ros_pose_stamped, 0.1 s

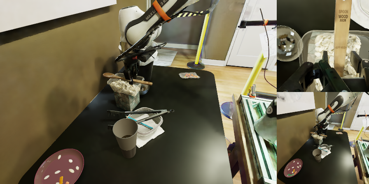R 654 -32 199, 1 0 -100, 4 100 1, 45. Camera 358 562 604, 33 -74 -59, -92 -38 -5
pose: {position: {x: 0.6544, y: -0.0321, z: 0.1993}, orientation: {x: 0.019, y: 1.000, z: 0.002, w: 0.006}}
gripper: {position: 0.0453}

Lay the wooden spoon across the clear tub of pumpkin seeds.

pose: {position: {x: 0.6516, y: -0.0325, z: 0.2697}, orientation: {x: 0.019, y: 1.000, z: 0.002, w: 0.001}}
gripper: {position: 0.0447}
